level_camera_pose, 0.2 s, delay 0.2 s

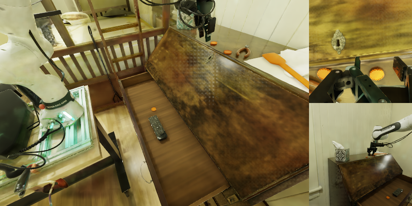R 221 236 646, 23 97 5, -24 1 97, 56. Camera 536, -7 72 69, 100 9 0
R555559412523597505476501597056

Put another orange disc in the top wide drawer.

R567561417521597506474500596056
